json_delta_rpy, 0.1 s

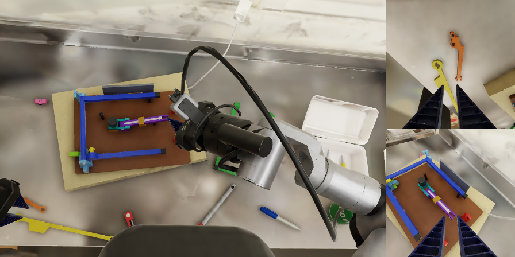R 421 -38 162, 48 60 -64, 83 -54 11, 22. L 194 310 52, -2 -20 -98, 91 -42 6, 23. Camera 142 10 878, 32 -13 -94, 1 -99 14

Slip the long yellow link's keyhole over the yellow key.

{"right": {"position": {"x": -1.6, "y": 1.0, "z": 1.2}, "rotation": {"roll": -1.0, "pitch": -3.3, "yaw": 2.6}, "grip": 0.23}, "left": {"position": {"x": -3.8, "y": 2.5, "z": -1.1}, "rotation": {"roll": 0.3, "pitch": 0.9, "yaw": 3.8}, "grip": 0.24}}
